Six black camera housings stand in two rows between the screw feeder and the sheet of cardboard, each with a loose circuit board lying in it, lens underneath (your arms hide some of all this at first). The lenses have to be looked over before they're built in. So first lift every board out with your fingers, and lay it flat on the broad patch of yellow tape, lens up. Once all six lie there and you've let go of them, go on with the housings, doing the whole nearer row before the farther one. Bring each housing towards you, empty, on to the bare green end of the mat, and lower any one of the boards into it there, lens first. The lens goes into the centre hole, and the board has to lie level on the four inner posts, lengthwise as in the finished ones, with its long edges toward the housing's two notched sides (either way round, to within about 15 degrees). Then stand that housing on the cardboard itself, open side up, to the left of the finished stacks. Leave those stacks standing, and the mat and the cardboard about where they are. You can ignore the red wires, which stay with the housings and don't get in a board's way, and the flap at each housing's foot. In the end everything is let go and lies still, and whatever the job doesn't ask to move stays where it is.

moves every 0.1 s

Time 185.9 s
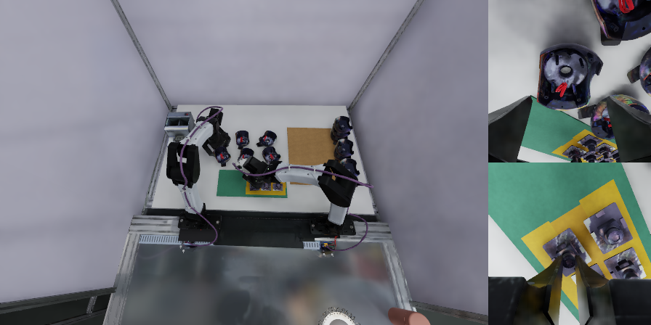C562 R503732342460589524555502584015 L459722388491596525575490566084

R502503499
R502503499
R502503499
R501501500500501499522 L501503500499504501500
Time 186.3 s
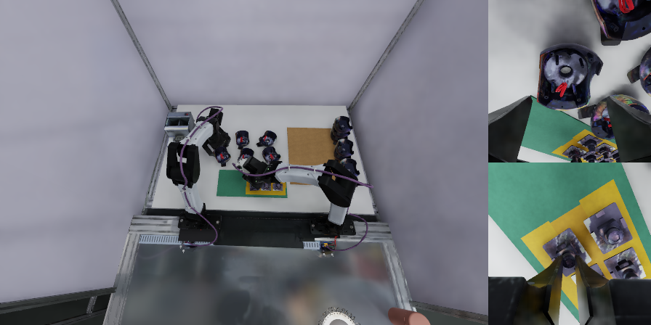C562 R503732342461589524555501584015 L459722388491596525575490566084

R500500500500501499522 L502505500498508502500
R500500500500501499520 L502508500497513503500
L502510501496517504500
L503513502495518504500
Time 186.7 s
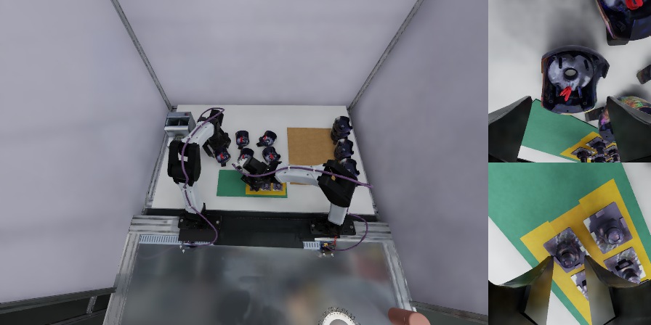C562 R503733342461589525555501584035 L458725387491597522580494560084

L504515503494517504500
L505515504495513503500
L505515503495509502500
R499498500 L504510502497506501500
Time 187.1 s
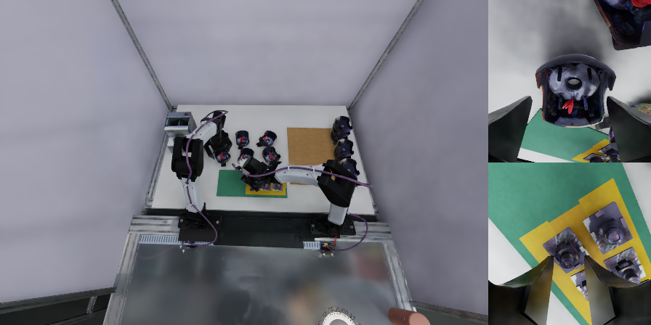C562 R503733342461589525555501584035 L458731387490598516585501553084

R499497500 L504505503498505501500
R499497501 L504500504500504500500
R499497501 L504498504501504500500
R498497501 L504497503501503500500
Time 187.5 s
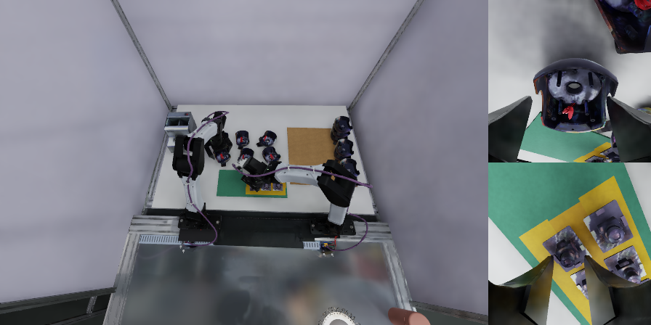C562 R503733342462589524555500584035 L458733387489598515585502552084

R498497501 L504497503501503500500
R499498501 L504497503500503500500
L504497503500503500500
L504502503499503500500
